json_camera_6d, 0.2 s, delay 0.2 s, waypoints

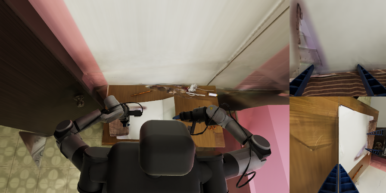R 196 142 1161, -71 22 67, -71 -23 -67, 1. L -113 147 1223, 23 30 93, 6 95 -32, 89. Camera 1220, -1 -32 -95
{"right": {"position": [0.196, 0.142, 1.161], "rotation": [-0.010, 0.948, -0.318, -0.707, -0.232, -0.669], "gripper": 0.001}, "left": {"position": [-0.113, 0.147, 1.223], "rotation": [0.972, -0.126, -0.200, 0.057, 0.946, -0.320], "gripper": 0.089}}

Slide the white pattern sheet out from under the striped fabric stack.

{"right": {"position": [0.223, 0.142, 1.161], "rotation": [-0.006, 0.949, -0.316, -0.710, -0.226, -0.667], "gripper": 0.000}, "left": {"position": [-0.113, 0.147, 1.223], "rotation": [0.973, -0.115, -0.200, 0.046, 0.946, -0.321], "gripper": 0.090}}
